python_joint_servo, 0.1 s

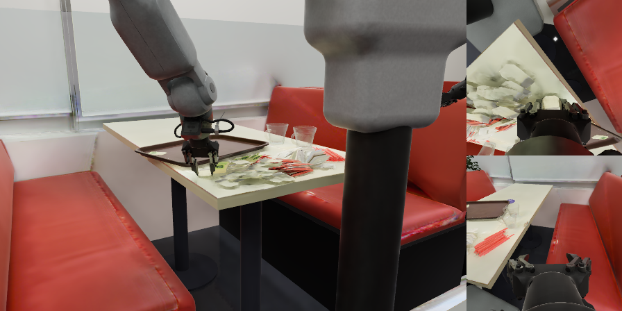R joints 84 -75 -86 116 4 -28 -78, 300 -453 137, 76 30 -57, 38 -93 2, 89. L joints 92 8 1 -125 110 2 20, 303 297 13, 53 -25 -81, 43 90 0, 39. Camera -617 567 288, 91 -35 -23, -36 -93 -1
right.servo_j([1.467, -1.304, -1.498, 2.030, 0.066, -0.493, -1.369])
right.gripper.move(0.089)
left.servo_j([1.601, 0.136, 0.016, -2.188, 1.924, 0.037, 0.342])
left.gripper.move(0.039)

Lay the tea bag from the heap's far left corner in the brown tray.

left.servo_j([1.602, 0.136, 0.017, -2.187, 1.925, 0.040, 0.341])
left.gripper.move(0.032)
